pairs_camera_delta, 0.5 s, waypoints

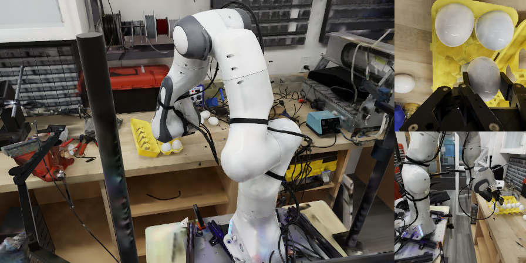R -152 9 1336, -26 45 85, -89 24 -40, 44. Camera 772, 0 -86 -51

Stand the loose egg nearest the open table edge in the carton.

position x=-1 y=+24 z=+13 rotation rx=+1.0 ry=+0.0 rz=+0.0 grip=-40
